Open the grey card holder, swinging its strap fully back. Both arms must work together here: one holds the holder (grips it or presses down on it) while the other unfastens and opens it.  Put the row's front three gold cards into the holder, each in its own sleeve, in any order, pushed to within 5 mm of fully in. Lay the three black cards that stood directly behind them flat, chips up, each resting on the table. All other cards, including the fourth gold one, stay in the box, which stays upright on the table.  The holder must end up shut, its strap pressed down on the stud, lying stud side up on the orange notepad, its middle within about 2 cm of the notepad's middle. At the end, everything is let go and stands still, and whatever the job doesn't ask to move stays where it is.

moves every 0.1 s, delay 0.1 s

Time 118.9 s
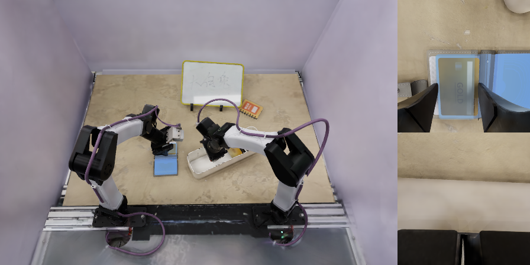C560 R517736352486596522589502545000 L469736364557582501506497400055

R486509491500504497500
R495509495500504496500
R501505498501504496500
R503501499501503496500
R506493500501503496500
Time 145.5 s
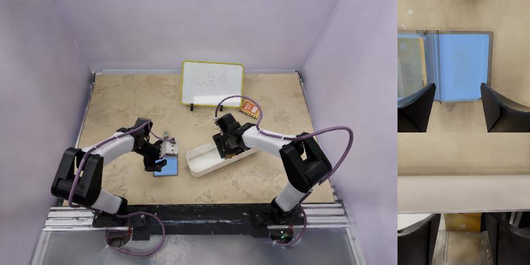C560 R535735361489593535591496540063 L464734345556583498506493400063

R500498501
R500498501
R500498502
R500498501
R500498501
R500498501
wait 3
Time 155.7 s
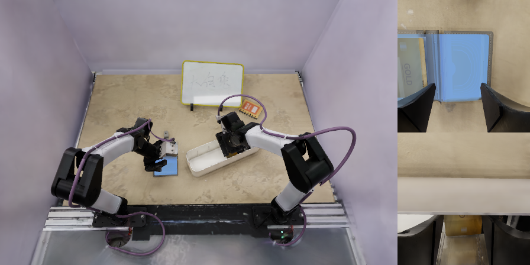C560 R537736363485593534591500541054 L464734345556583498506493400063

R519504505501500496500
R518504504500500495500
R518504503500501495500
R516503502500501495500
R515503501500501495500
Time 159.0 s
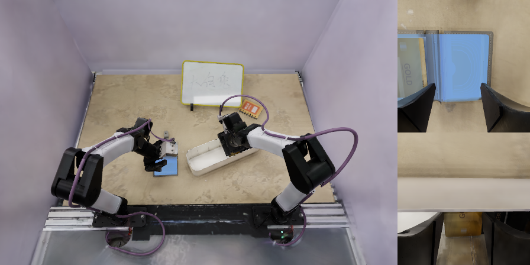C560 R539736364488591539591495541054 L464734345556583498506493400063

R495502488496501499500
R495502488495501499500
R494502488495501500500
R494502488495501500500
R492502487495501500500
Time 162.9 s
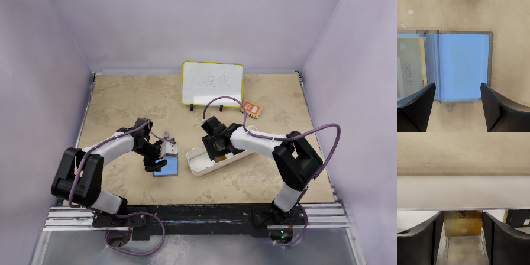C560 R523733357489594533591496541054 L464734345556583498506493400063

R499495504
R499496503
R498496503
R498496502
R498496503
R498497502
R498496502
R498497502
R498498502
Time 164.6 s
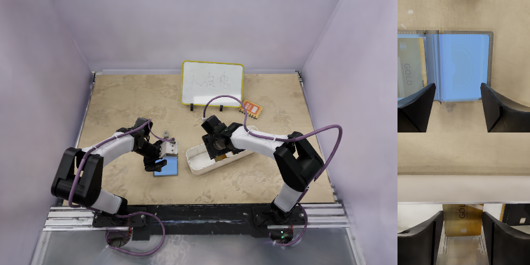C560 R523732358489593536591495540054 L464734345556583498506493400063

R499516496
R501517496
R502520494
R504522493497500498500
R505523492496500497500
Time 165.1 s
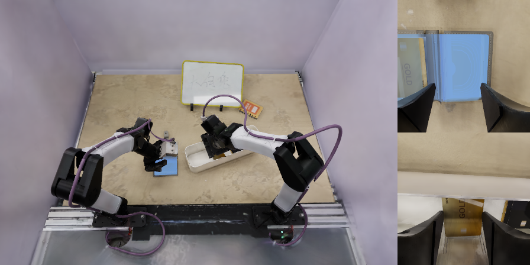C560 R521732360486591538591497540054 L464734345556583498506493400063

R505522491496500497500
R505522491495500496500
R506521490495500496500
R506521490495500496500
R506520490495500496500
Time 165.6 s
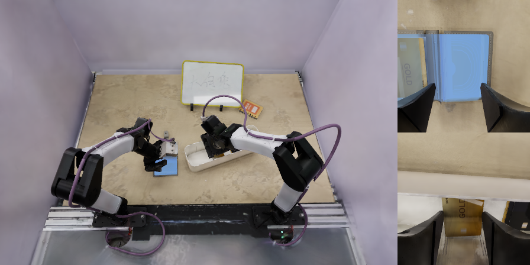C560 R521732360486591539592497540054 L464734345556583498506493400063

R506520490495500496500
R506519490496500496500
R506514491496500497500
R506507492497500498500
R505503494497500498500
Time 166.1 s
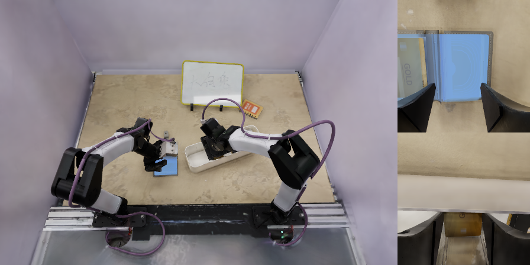C560 R522737359488592537591496540054 L464734345556583498506493400063

R504502495498500498500
R504502495
R504501495
R504501495
R503501496
R503501496
R503501496
R503501496
R503501496498500499514
R502501497498500499505
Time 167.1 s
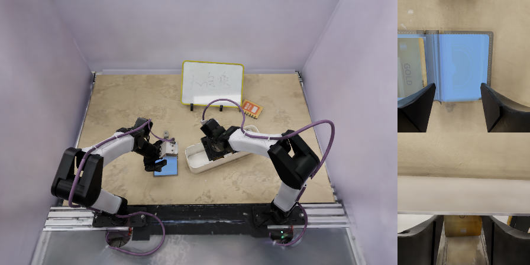C560 R522737359488592537592496540054 L464734345556583498506493400063

R502501497
R500501497498499500495
R500501498
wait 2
R500501500499499501504
hold
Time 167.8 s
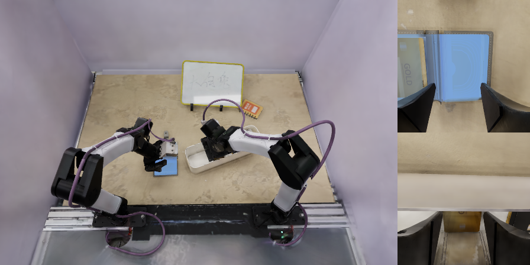C560 R523737358489592537592495539059 L464734345556583498506493400063

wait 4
R500498500
R500494500
R500489499499499500493
R499484500500499501493
R501481502500499503469
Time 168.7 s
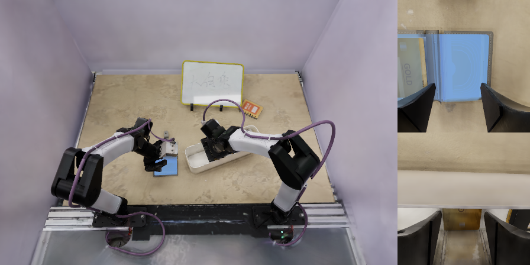C560 R524737356491594533592495540056 L464734345556583498506493400063

R502478506501500507474
R502479511503500508460
R501480515505500508477
R500485517506500507483
R498490515506499506491
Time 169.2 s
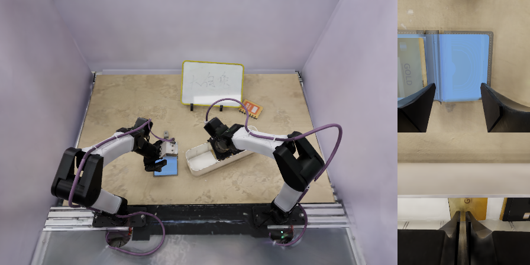C560 R527735354490595529592497540008 L464734345556583498506493400063

R496493515507499506493
R494491516507500506500
R493490516508500506500
R493489516508500506500
R493489517508500506500
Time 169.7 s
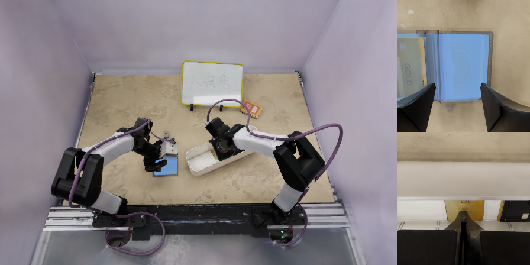C560 R528736354490596527591498541000 L464734345556583498506493400063

R493488517508501506500
R492488517508501506500
R492488516507501506500
R492489514507500506500
R493493511505500504500
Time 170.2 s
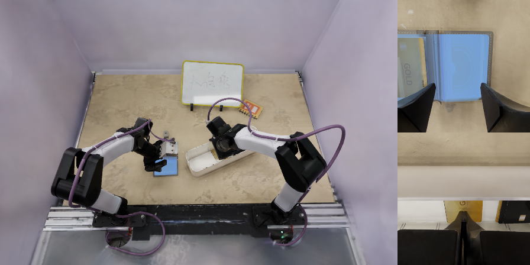C560 R527734356487594531591499541000 L464734345556583498506493400063

R495496507503500502500
R497500503
hold
hold
hold
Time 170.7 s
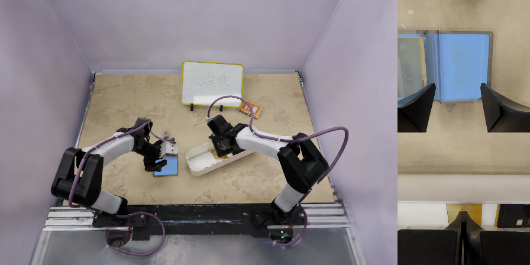C560 R526733358485593534591500541000 L464734345556583498506493400063

R506502502
R512502505
R512502505
R513504504
R510506501
R508506498
R506508498
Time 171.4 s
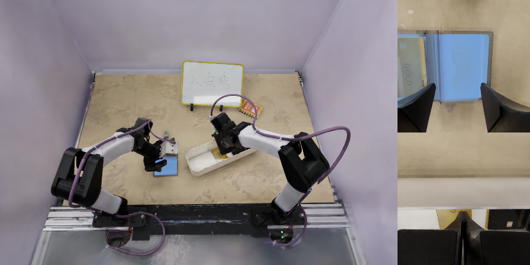C560 R530734361486593534592499540000 L464734345555583498506493400063

R503509497
R500510497
R500511496
R499511496
R499512495
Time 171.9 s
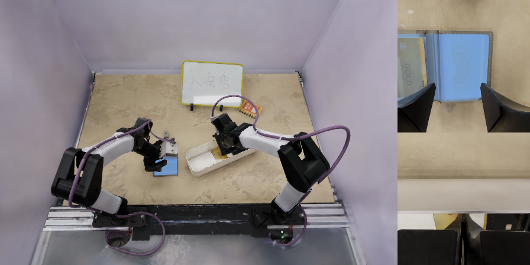C560 R530735361485592535592500540000 L464734345555583498506493400063

R500511495
R502511495
R503511495
R503510494497500499500
R503510494497500499500
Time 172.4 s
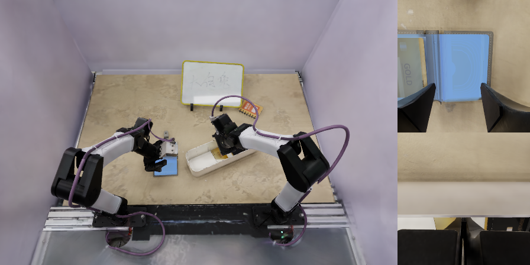C560 R530735362484592536592500540000 L464734345555583498506493400063

R502509494497500499500
R501505496
R501504497
R501504498
R501504498
R501503498
R499503496
R496503495
R494503493
R492503492
R489503490
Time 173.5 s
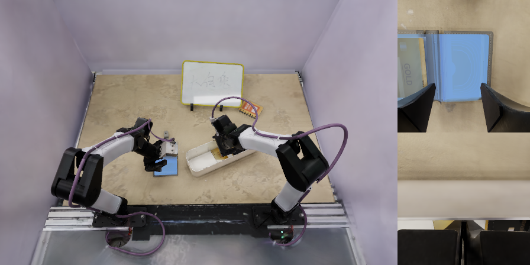C560 R530737361485592535592499540000 L464734345555583498506493400063

R488504489
R487503489
R487503488
R489503489497500501500
R488503489496500501500
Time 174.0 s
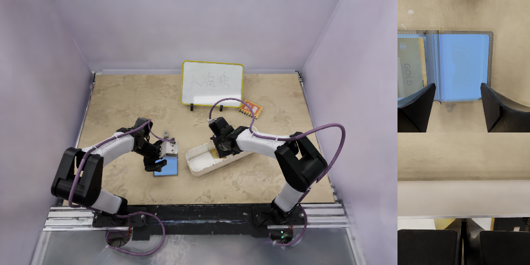C560 R527737360486592538592497540000 L464734345555583498506493400063

R487504488496500501500
R488504489496500501500
R489504489496500501500
R490504490496500501500
R491504490495500501500
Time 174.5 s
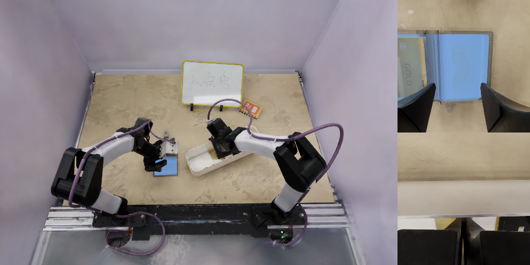C560 R526737359487591538592497539000 L464734345555583498506493400063

R492504490495499501500
R492503490495499501500
R492503490495499501500
R492503490495499501500
R492504490495499501500
R496502494495499501500
R500501497495499501500
R500497497495499501500
R499493497496499501500
R498488497496498501500
R498483497496498501500
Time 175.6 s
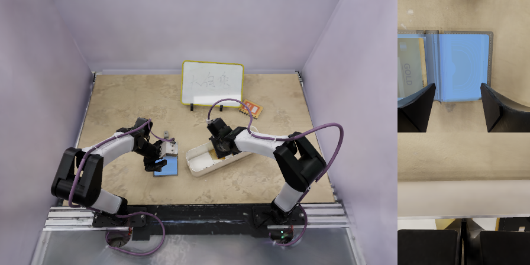C560 R526737359486592537592498539000 L464734345555583498506493400063

R497481498497499500514
R496478501499499500510
R493479503501500500535
R491482502502500499525
R492485502503500499540
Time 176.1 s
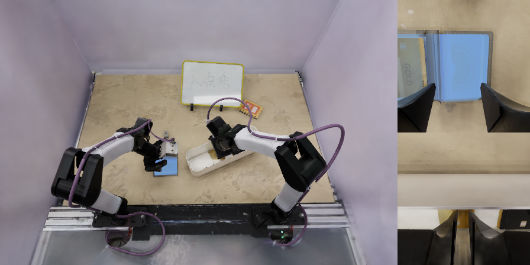C560 R526735357486594532592500540025 L464734345555583498506493400063

R492488503503500498529
R494491504503501498522
R496492506503501499506
R497490507504502499500
R497488507504501500500
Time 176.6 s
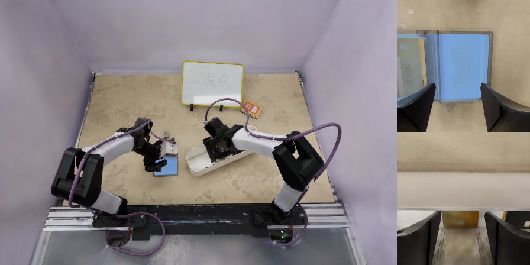C560 R525736356487594531591499542062 L464734345555583498506493400063

R497488507504501500500
R496488507504501500500
R496488507504501500500
R496488507504501500500
R496488507504501500500
R496489506504501500500
R499493503
R501496500
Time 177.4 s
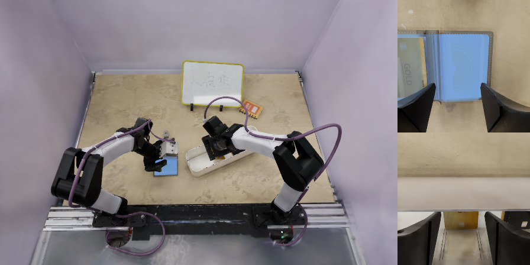C560 R524734358488593535591497541062 L464734345555583498506493400063

R502497499
R501497500
R500497500
R499497500
R499498500
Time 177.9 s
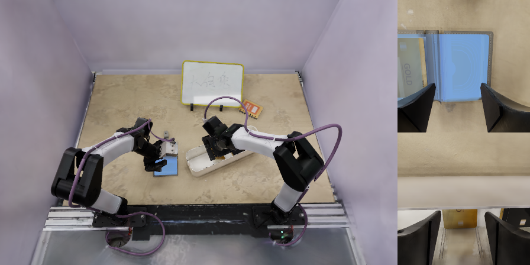C560 R524733358489593535591496540062 L464734345555583498506493400063

hold
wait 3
R498502498
R496503497
R496505497
R496508498
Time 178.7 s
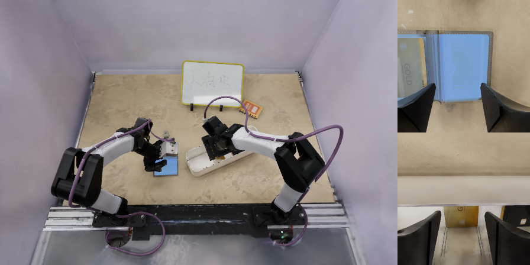C560 R523733357488593535591497541062 L464734345555583498506493400063

R498511499
R499514500
R500516500
R502519499
R503520498
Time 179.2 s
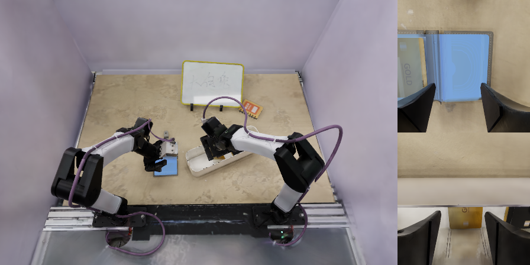C560 R522733358486592536591498541062 L464734345555583498506493400063

R503520498
R503519498498500498500
R504518498498500498500
R504517497498500498500
R505516497497500498500
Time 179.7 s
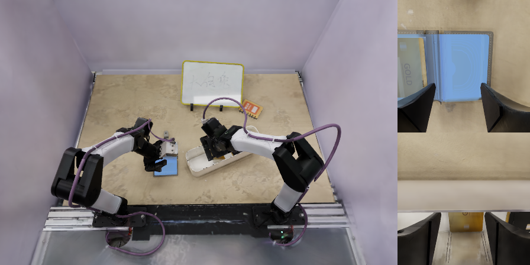C560 R522734358486592537591498541062 L464734345555583498506493400063

R505516497497500497500
R505516496497500497500
R504514497497500498500
R504509498
R501503500
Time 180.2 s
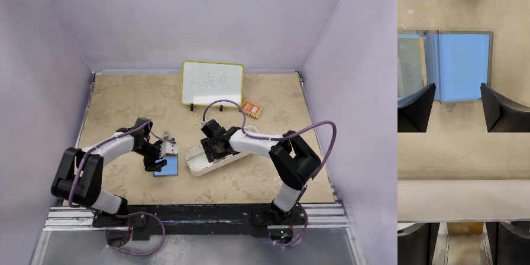C560 R522737357487593535591497541062 L464734345555583498506493400063

R501503500
R500503499
R500502499
R500502499500500500493
R501502500500500500493
R501503500500500500495
R502502499
R502502499
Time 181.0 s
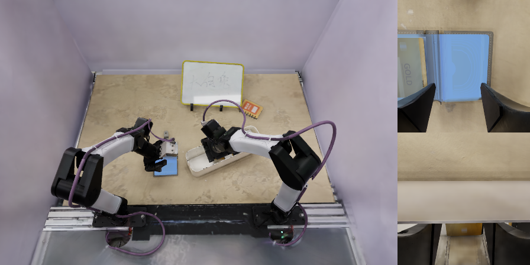C560 R522737357487593535591498541056 L464734345555583498506493400063

R502502499
R502502499
R502502499
R503502499
R503502499
R503502499
R502502499499500499494
R502502499499500499494
R502502499499500499495
R502502499
R502502498
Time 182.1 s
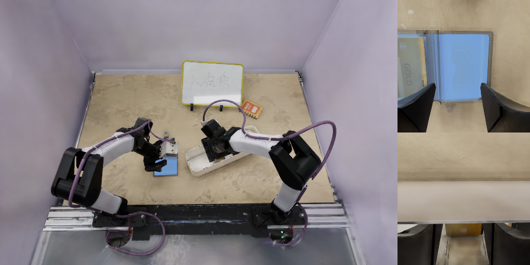C560 R522737357487593535591498541054 L464734345555583498506493400063

R502502498
R501502498499500499506
R501502498
R501502498
R502502499
R502502499
R502502499
R501502498
R501502498
R501502498
R502502499
R502499499
R502497500
R501494499
R500490499
R497487497
R494484496
R482483493
R470482491
R470484492
R470487493
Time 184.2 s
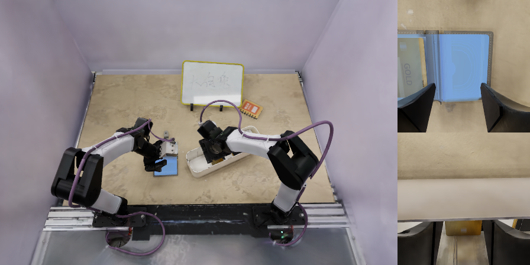C560 R519736354489594533591496542054 L464734345555583498506493400063

R475488496502502502500
R475488497503503502500
R476487498503502502500
R478488499503502502500
R481489501503502503500
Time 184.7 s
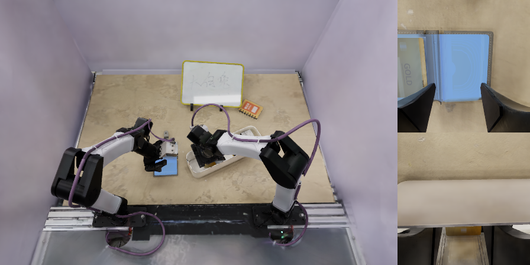C560 R511737350490594532591496542054 L464734345555583498506493400063

R483490502503502503500
R484491502503502503500
R485494502503501503500
R485497502503501503500
R487497503503501503500
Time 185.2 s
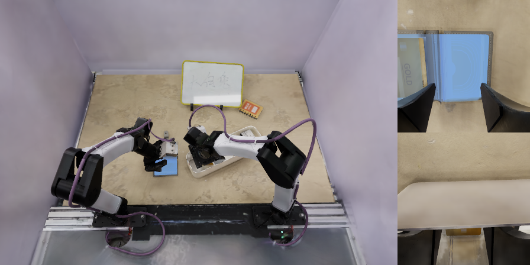C560 R510737350490594533591495541054 L464734345555583498506493400063

R487498503502501503500
R487499503502500503500
R487499503502500503500
R487499503502500503500
R487499503502500503500
R487499503502500503500
R487499503502500503500
R487499503502500503500
R487499503502500503500
R487499503502500503500
R491497500502499503500
R495495499502498503500
R495495498502497503500
R493493498502497503500
R491491497502498503500
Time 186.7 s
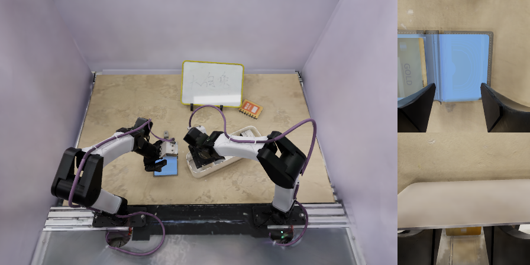C560 R510737350490594534591495541054 L464734345555583498506493400063

R489491496501498502500
R488491495502498502500
R488493496501498502500
R488494496501498503500
R490496497500499503500
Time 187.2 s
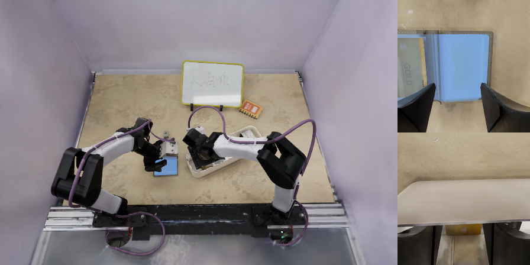C560 R509737349490593535591494542054 L464734345555583498506493400063

R490497498500499503500
R490497498500499503500
R490497498500499503500
R490497498500499503500
R490497498500499503500
R491497498500499503500
R491497498500499503500
R493497500
R496497501
R496497501
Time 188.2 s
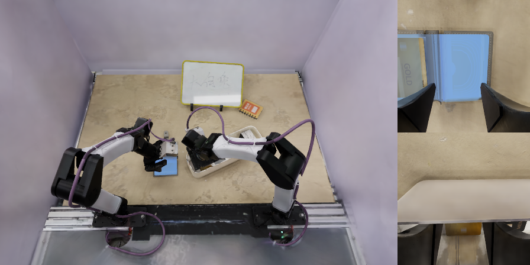C560 R508737348488593534590495543054 L464734345555583498506493400063

R497497501
R497497502
R498497502
R498497502501500501514
R499497502501500500505
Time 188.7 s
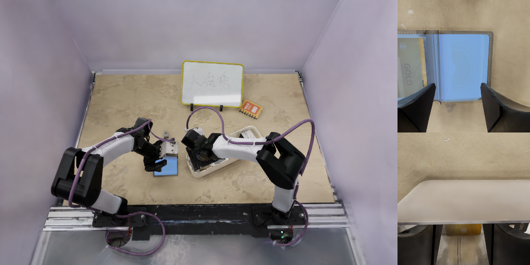C560 R507737348487593534590497543055 L464734345555583498506493400063

R499497502
R500498502501500500495
R500498502
R501499501
R501499501
R501499501501500500505
R501499501501500500505
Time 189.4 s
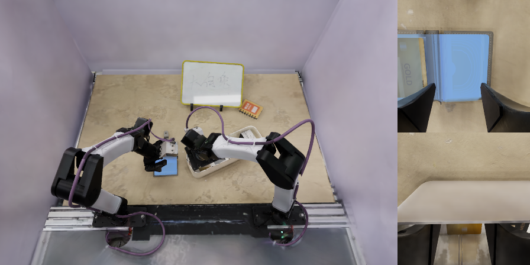C560 R506737348487593534590497543059 L464734345555583498506493400063

hold
R501499501
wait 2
R501495501
R501491501
R501486501
R501481501
R504478502
R508477502
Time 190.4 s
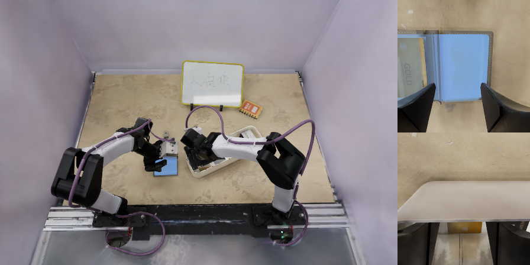C560 R506735349487593534590497543063 L464734345555583498506493400063

R520480506
R531484511499501500500
R537489514
R541496512498500500500
R536503504496498500500
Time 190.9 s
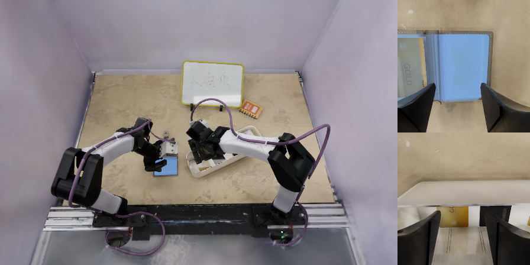C560 R513729354486592537592498540063 L464734345555583498506493400063

R527504500496496500500
R518502500497496502500
R513502501498496502500
R511503500498497502500
R511504500498497502500
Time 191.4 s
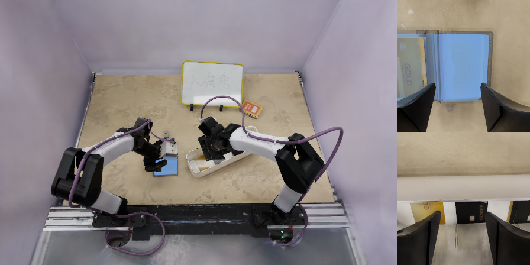C560 R520730356486593535591498541063 L464734345555583498506493400063

R511505500498498502500
R510504499
R506504498
R504504497
R503504497
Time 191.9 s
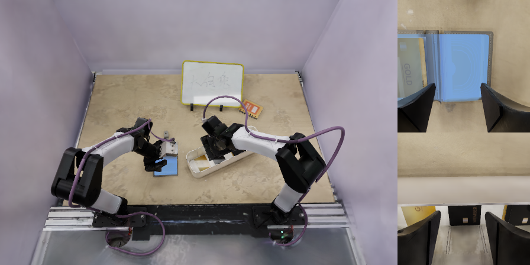C560 R522731357486593534591498542063 L464734345555583498506493400063

R503503497
R503502497
R503502497
R504502496
R504502496
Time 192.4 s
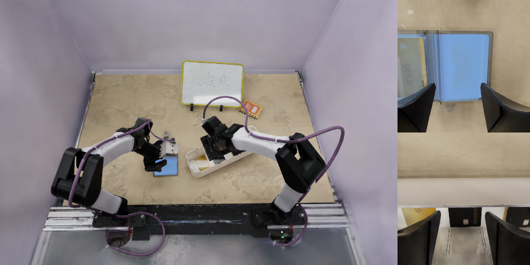C560 R522732357485593534591499542063 L464734345555583498506493400063

R504501496
R502499498
hold
hold
hold
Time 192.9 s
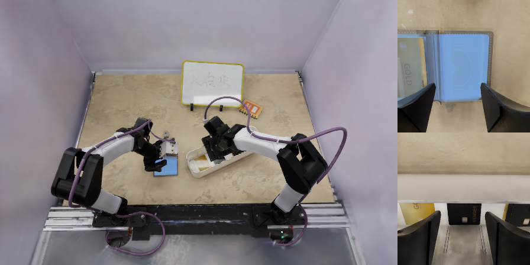C560 R523732356484593533590500543063 L464734345555583498506493400063

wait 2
R502503502
R504505503
R504507503
R502509502
R500511501
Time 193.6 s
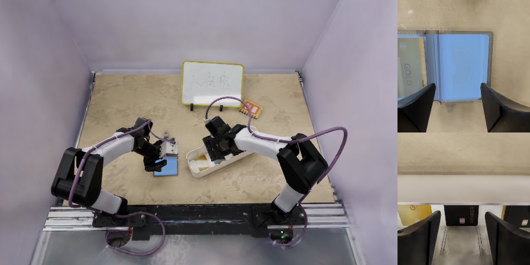C560 R524733356484593533591500542063 L464734345555583498506493400063

R498512500
R499511500
R499512500
R499513500
R500514499
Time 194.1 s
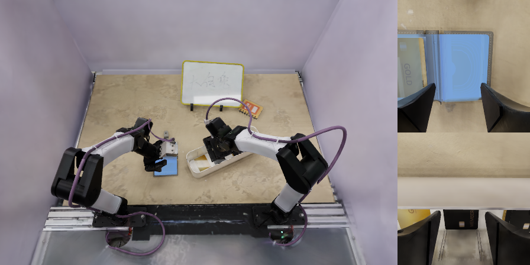C560 R524734357483592534590501543063 L464734345555583498506493400063

R500515498
R500514498
R500512498
R500510499
R500510498
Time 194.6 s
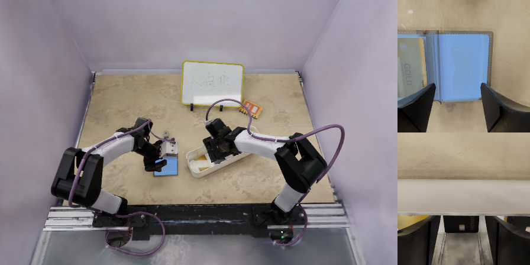C560 R524736357482592535590501543063 L464734345555583498506493400063

R501510498498500497500
R501510498498500497500
R501508498
R501504499
R501503500
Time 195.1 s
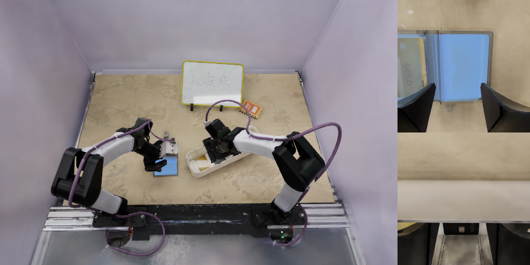C560 R524737357484593534590501543063 L464734345555583498506493400063

R501503500
R501503500
R500503500500500497500
R501503500500500497495
R501503500500500497495
R501503500
R500502499
R500502499
R500502499
R500502499500500498494
R500503499500500498494
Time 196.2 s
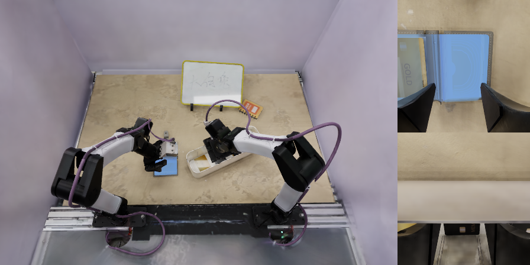C560 R524737357484593534591500542058 L464734345555583498506493400063

R500503499500500498495
R500502499
R500503499
R500503499
R500502499500500498494
R500502499500500498494
R501503499500500498494
